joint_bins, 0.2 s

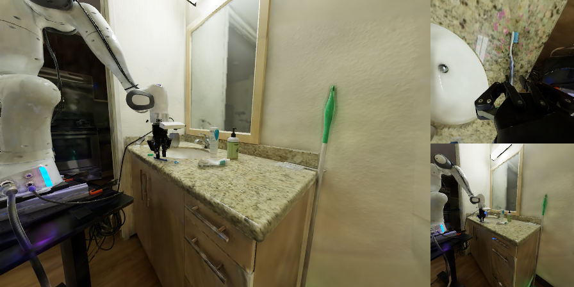R joints 10 4 -46 -149 8 152 -130, 356 -261 27, 2 1 -100, -100 8 -2, 36. Camera -176 -797 202, 91 39 -14, 40 -92 3

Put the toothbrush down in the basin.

128 130 129 128 132 129 125 108
